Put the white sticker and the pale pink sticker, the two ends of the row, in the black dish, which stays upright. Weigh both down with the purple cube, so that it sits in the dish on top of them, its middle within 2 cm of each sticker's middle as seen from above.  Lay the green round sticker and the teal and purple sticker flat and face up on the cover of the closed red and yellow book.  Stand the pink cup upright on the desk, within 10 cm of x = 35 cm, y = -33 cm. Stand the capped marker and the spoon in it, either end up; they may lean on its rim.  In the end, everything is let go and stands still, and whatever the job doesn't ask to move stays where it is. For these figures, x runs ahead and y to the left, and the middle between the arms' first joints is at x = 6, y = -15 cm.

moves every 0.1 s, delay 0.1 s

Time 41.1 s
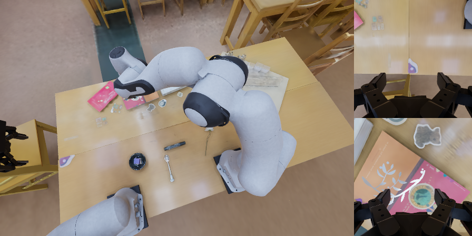C571 R448695359501600500452501412074e533578296 L366630262501600500532500405085e444550172

R567496503500488501500
R567497503500486501500
R565499504500486501500
R565499505500486501500
R565499503500485500500
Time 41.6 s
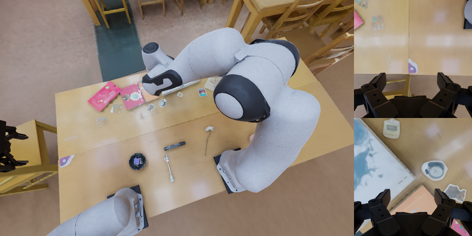C571 R484694362501600500475500403074e551563293 L366630262501600500532500405085e444550172

R565498504500485500500
R564498504500485501500
R565499505500485501500
R564500504500486501500
R563502504500486501500
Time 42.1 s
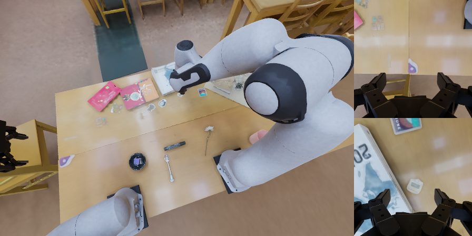C571 R519693365501600500503500400074e565556290 L366630262501600500532500405085e444550172

R562507504500487501500
R561512504500489501500
R545521503500491501500
R531527502501493500500
R512527502501496500500
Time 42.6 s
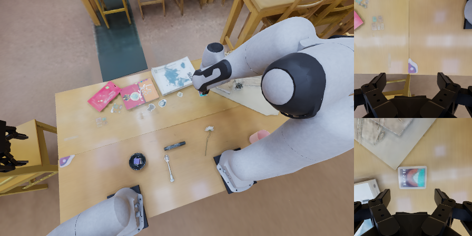C571 R546701367500600500523500403074e572555291 L366630262501600500532500405085e444550172

R506522501
R502509501
R501502501
R500499502
hold
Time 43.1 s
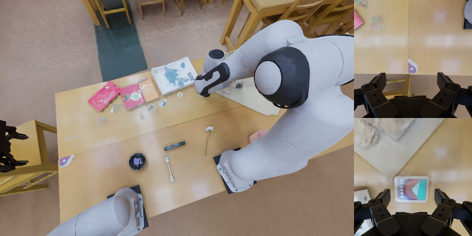C571 R547707367500600501524501403074e572558296 L366630262501600500532500405085e444550172

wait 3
R500502500
R500505501
R500507501
R500508502
R500508502
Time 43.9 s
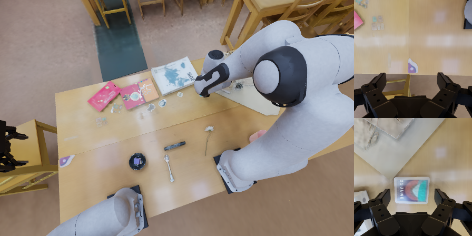C571 R547709367501600500524500403074e572559298 L366630262501600500532500405085e444550172

R500506501
R500505501
R500504501
R499504501
R499504501
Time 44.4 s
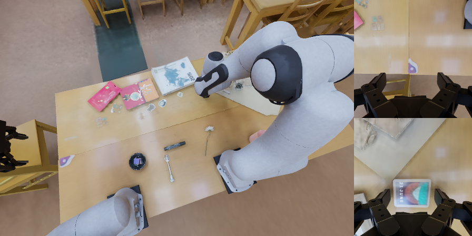C571 R548711367501600500524500403074e572560299 L366630262501600500532500405085e444550172

R499504501
R500504501
R500504501
R500500500
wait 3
R500500500500500500472
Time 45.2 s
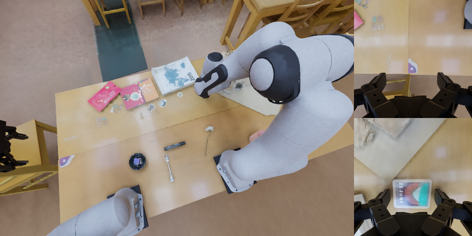C571 R547712367501600500524500403074e571561300 L366630262501600500532500405085e444550172

R500499500500500500472
R500499499500500500476
R500500500500500500486
R500501500500500500487
R500500500500500500487
R500495500500500500487
R500490500
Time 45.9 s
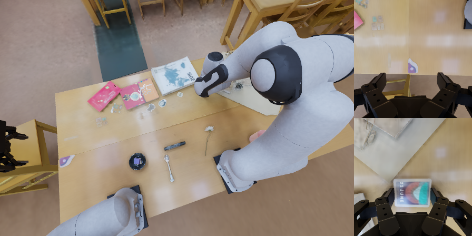C571 R547711367501600501524500403059e572559297 L366630262501600500532500405085e444550172

R500472499
R500459499
R500470498
R500492498
R499508498
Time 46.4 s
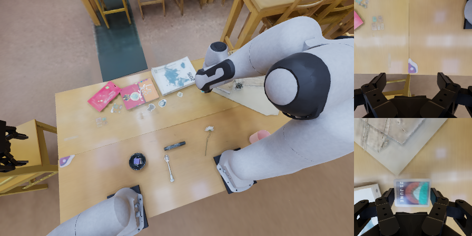C571 R548698367501600500524500403059e574554289 L366630262501600500532500405085e444550172

R499504501
R499498501
hold
hold
hold
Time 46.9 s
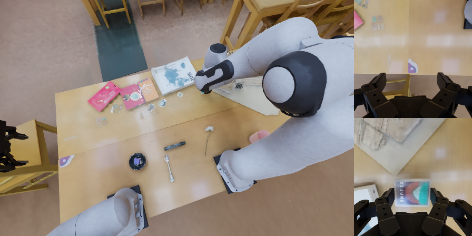C571 R547699367501600501524500403059e573554290 L366630262501600500532500405085e444550172

hold
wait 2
R489500500
R477499500
R456499500
R445500500
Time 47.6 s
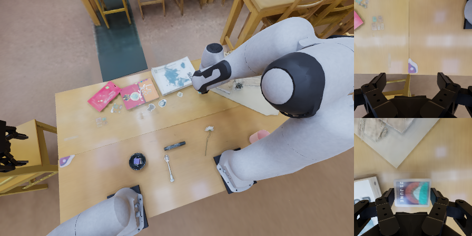C571 R538698367500600501524500403059e570555291 L366630262501600500532500405085e444550172

R437500500
R435500501
R434499502
R435500502
R435500501
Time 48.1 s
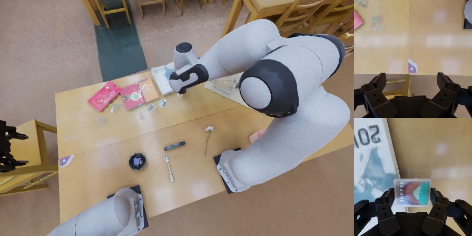C571 R503697366500600500524500403059e559561295 L366630262501600500532500405085e444550172

R435500501
R434500502
R434501503
R438504503
R441507502
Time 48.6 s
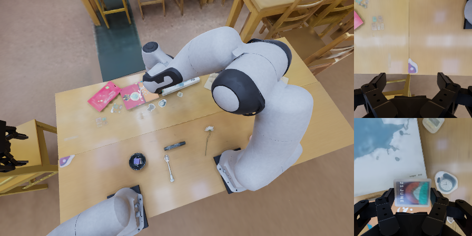C571 R468697365500600500524500403059e545572300 L366630262501600500532500405085e444550172

R454512502
R466516503
R485519504
R496518503
R502510502
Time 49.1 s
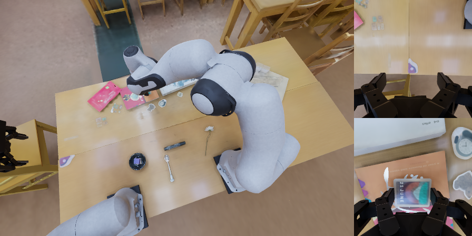C571 R453705365501600499524499403059e536583303 L366630262501600500532500405085e444550172

R500503502
hold
hold
hold
hold
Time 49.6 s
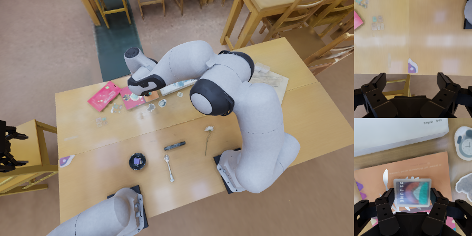C571 R453705366501600500524500403059e535584304 L366630262501600500532500405085e444550172

R500501500500500500514
R500501500500500500511
R500500500500500500511
hold
R502490499
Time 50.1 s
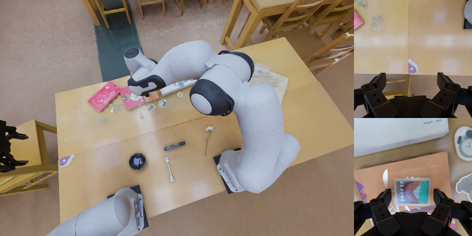C571 R453706366501600500524500403070e537582303 L366630262501600500532500405085e444550172

R504479499
R521470493499498500500
R535469487497497501500
R551474481496495502464
R556478479496493503464
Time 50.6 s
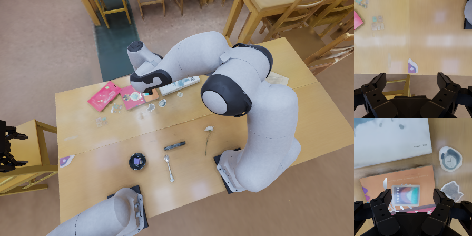C571 R463694363501600498527498404068e543572299 L366630262501600500532500405085e444550172

R559483477495493503468
R559485477495493503478
R558485478495492503488
R558486477495491504500
R558486477494491505500
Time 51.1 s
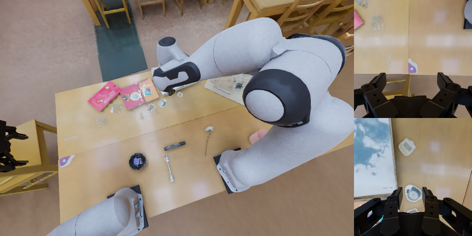C571 R497684351497599489542491410034e563555285 L366630262501600500532500405085e444550172

R559486478494491505500
R558485478494490504500
R557485478494490504500
R558486477494490505500
R559487478495490506500
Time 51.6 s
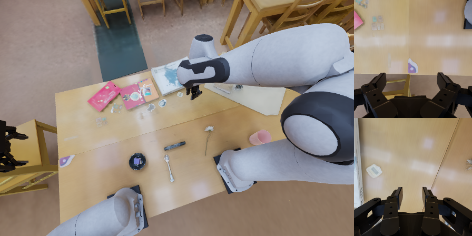C571 R529677341493597477559486420034e574547267 L366630262501600500532500405085e444550172

R558488476495491506500
R556489474494491506500
R556490472494490506500
R556491471495490506500
R556493468496491505500
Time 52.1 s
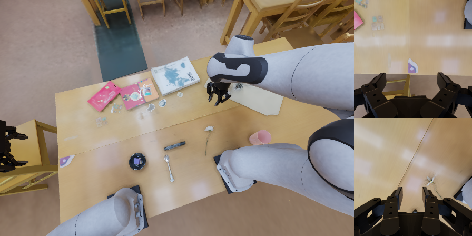C571 R559672327488593466573486434034e580544251 L366630262501600500532500405085e444550172

R555495466496491506500
R553497464496491506500
R553497463496492506500
R552499462496493505500
R551500461496493505500
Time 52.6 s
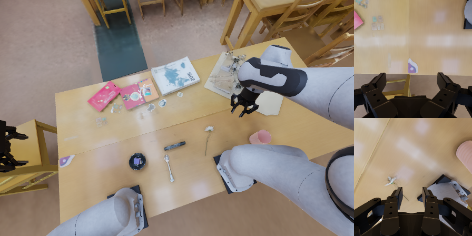C571 R587670309484589457584489446034e584545239 L366630262501600500532500405085e444550172

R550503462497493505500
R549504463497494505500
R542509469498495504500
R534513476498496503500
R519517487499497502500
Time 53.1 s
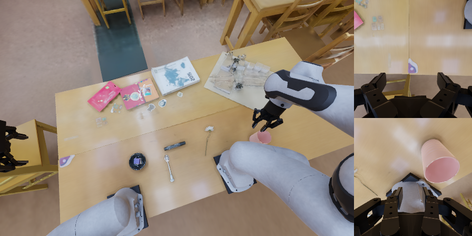C571 R611674291482585451589494455034e586546234 L366630262501600500532500405085e444550172

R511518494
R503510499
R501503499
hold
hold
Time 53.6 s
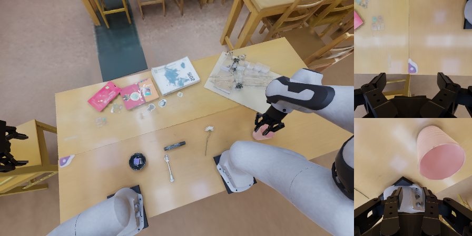C571 R613679290481585451590494456034e587545239 L366630262501600500532500405085e444550172

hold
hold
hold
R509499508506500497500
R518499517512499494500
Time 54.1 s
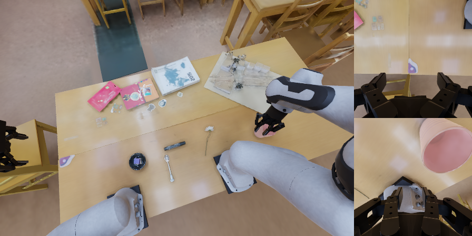C571 R614678291483587453590494456034e587546238 L366630262501600500532500405085e444550172

R520499518512499494500
R516500514507500496500
R509502509503500498500
R504501503
hold
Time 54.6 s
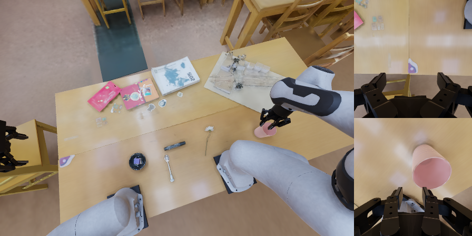C571 R621678298489593464590494456034e586546235 L366630262501600500532500405085e444550172

hold
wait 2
R504505505
R508509509
R508518509
R505523506
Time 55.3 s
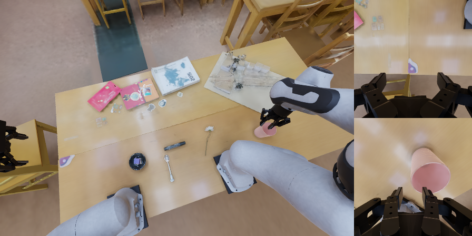C571 R623680299489593464590494456034e588546239 L366630262501600500532500405085e444550172

R500524502
R499522500
R498512500
R499504501
R499499502500500501466
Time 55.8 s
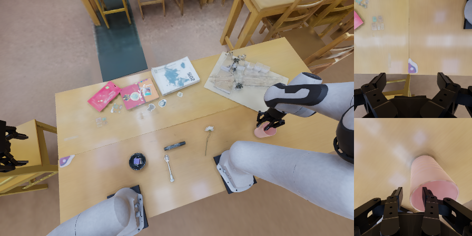C571 R624690300489593464590493456034e591545250 L366630262501600500532500405085e444550172

R499499501500500501466
R499499500500500501470
R499499500500500500480
R499499500500500500490
R499500500500500500493
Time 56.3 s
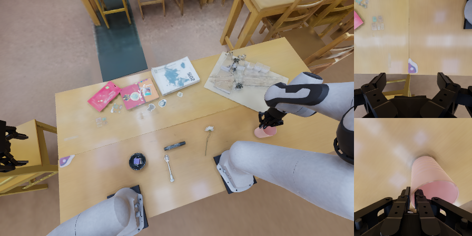C571 R624689300489593464590494457007e591545249 L366630262501600500532500405085e444550172

R501492501500500500493
R501484502500500500493
R503471504
R503466503
R504469503
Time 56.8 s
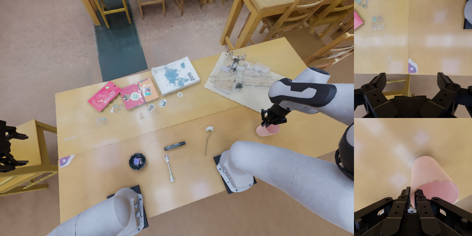C571 R625680301488593465590495456007e589545242 L366630262501600500532500405085e444550172

R504475502
R502488500
R501496500
hold
hold
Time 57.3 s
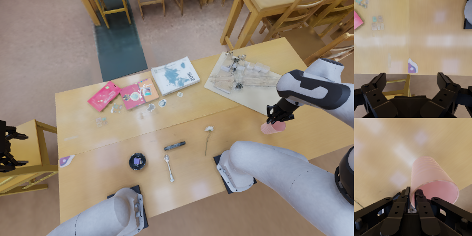C571 R625673302488593464590495456007e588546236 L366630262501600500532500405085e444550172

hold
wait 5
R492500507
R484499514
R469497528500499500493
R462495535500498500493
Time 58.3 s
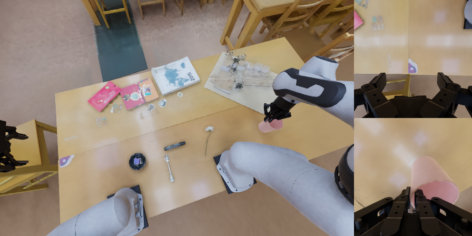C571 R619673307490593465590494457007e588546239 L366630262501600500532500405085e444550172

R452495539499497501493
R448495537499497501493
R444495531500497501493
R441495525500496500493
R439496514500496501493
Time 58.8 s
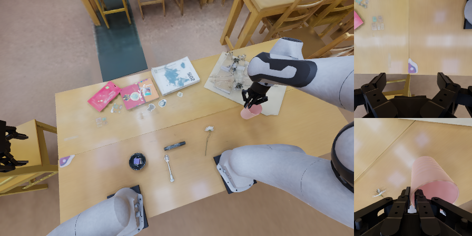C571 R591671325492593464593494464007e588545248 L366630262501600500532500405085e444550172

R437497509499497501493
R437498500500497501493
R436498495500496500493
R436499488500496500493
R437499485500496500493
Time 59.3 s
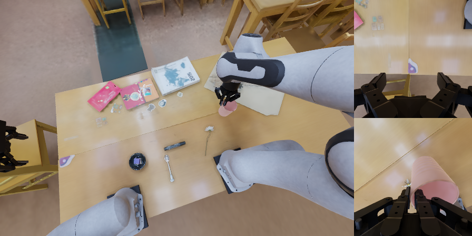C571 R558670325495593463596494472007e584544252 L366630262501600500532500405085e444550172

R439501484500497501493
R438502485500497501493
R439507485499497501493
R439511486499497500493
R450521488499498500493
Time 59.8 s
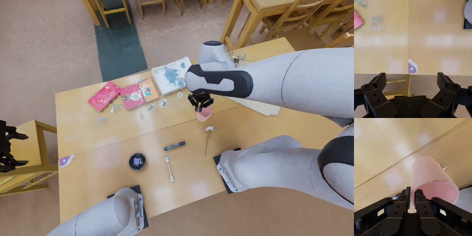C571 R525673316498593462598494479007e578545256 L366630262501600500532500405085e444550172

R461526491500498500493
R480531496
R491531499
R498524501
R499517501
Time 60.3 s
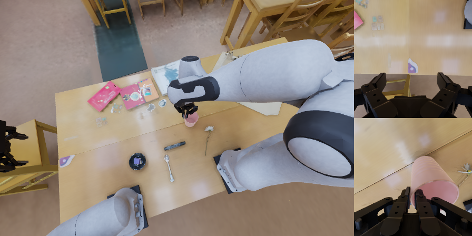C571 R515688314499593462598493481007e569547268 L366630262501600500532500405085e444550172

R499505500
hold
hold
hold
R499499499500500501517
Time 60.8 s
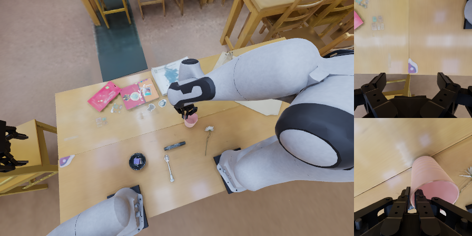C571 R515689314499593462598493481007e568548270 L366630262501600500532500405085e444550172

R500499500500500501517
R500499500500500500516
R501500500500500500506
R500489499
R500479499
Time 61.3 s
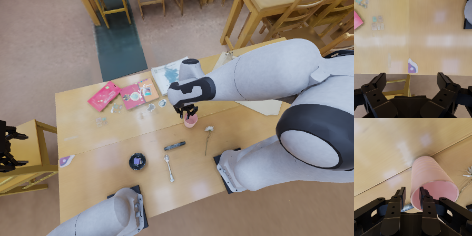C571 R515688313498593462598494481024e570547266 L366630262501600500532500405085e444550172

R497468490503498501500
R495466482507497502500
R492474465511496502512
R490482456514495503512
R485494447518494504509
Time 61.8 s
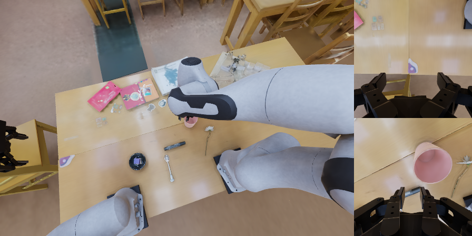C571 R511673301497597476599500487036e582546247 L366630262501600500532500405085e444550172

R483498443521493505500
R484503439523492505500
R485506440524492504500
R487511442525492503500
R486513443526492502500e513518463
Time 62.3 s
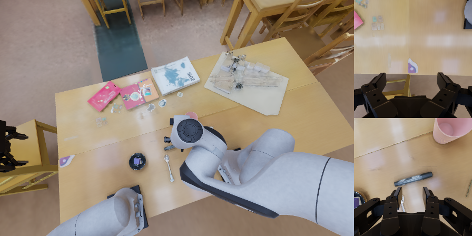C571 R502675270489598516599510506036e599552223 L366630262501600500532500405085e444550172

R488518444525492501500e503519460
R489522444525492500500
R489529442524493500500
R489533443524493500500e484530450
R491537455520495499500e479532452
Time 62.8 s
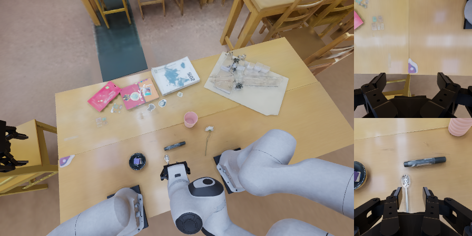C571 R498685244483585550597505523036e600562206 L366630262501600500532500405085e444550172

R493539465516497499500e478534455
R495533481509499499500
R496522493503499499500
R498509498
R500504498
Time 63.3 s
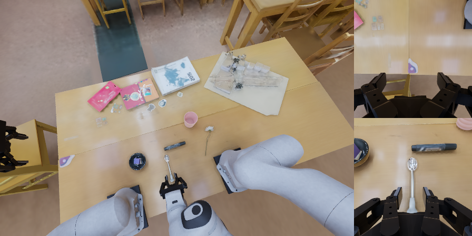C571 R496699235482576562596500527036e593572192 L366630262501600500532500405085e444550172

R501501497
R500501498
R500501498
hold
hold
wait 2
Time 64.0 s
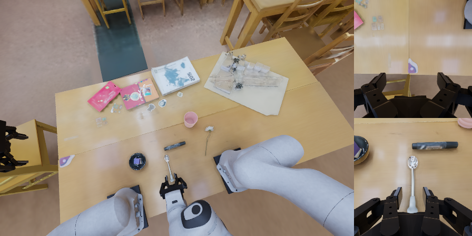C571 R496699234482577562596500527036e591573191 L366630262501600500532500405085e444550172

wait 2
R500510500
R500520500
R499524500
R498521501
R499511500
R499504500
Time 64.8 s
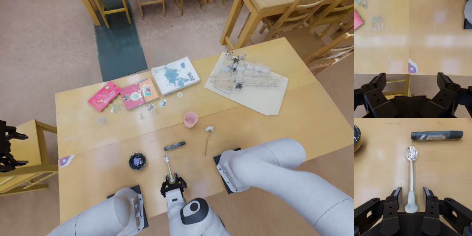C571 R496708234483577562596499527036e586576188 L366630262501600500532500405085e444550172

R498499500500500501464
R499499500500500501464
R499499501501500500468
R499498501501500500478
R499498501501500500485
